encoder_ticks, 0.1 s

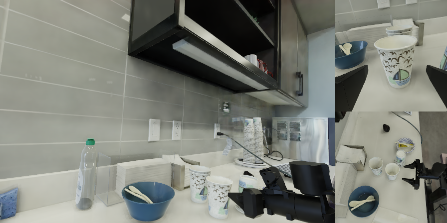R joints 17 72 25 37 22 11, 377 51 94, 98 -8 -17, -10 -99 -12, 86. Camera 151 564 295, 75 -66 8, -66 -75 6
2245,2869,2335,2464,2293,2174,86

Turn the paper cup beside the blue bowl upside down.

2257,2875,2336,2465,2304,2118,86
